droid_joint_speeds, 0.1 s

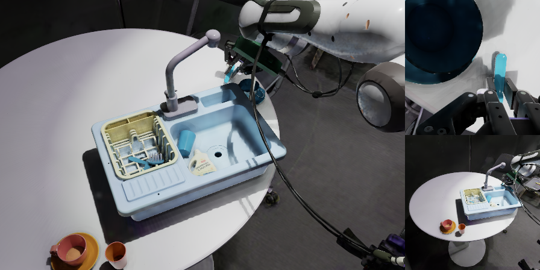R joints -25 70 -2 -53 33 137 20, 793 -315 23, 43 19 -88, 81 36 47, 14. Camera 262 414 772, 43 -49 -76, -75 -66 0

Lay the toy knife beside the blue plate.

[0.00, -0.01, 0.00, -0.02, 0.01, 0.01, -0.01, 0.96]
